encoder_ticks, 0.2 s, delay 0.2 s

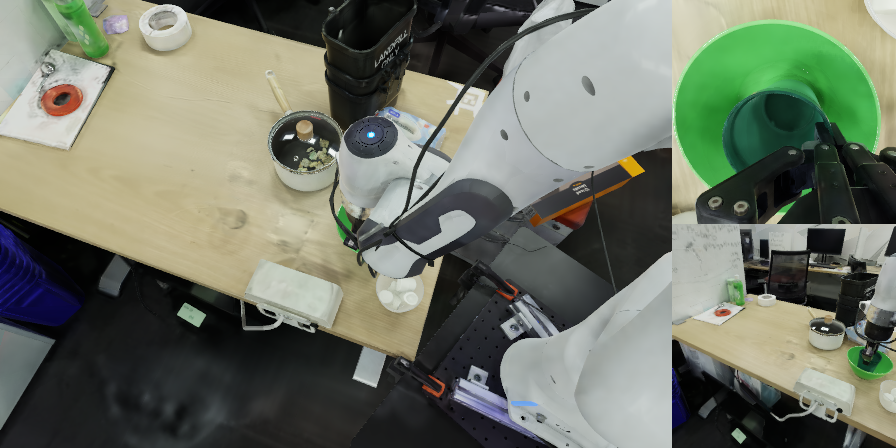R joints -1 5 2 -154 -10 159 -2, 414 6 80, 1 -7 -100, -21 98 -7, 4. Camera 212 314 865, 30 -33 -90, -75 -67 -1
2037,2106,2075,296,1931,3859,2024,4

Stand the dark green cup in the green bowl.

2036,2107,2070,292,1901,3870,2045,0
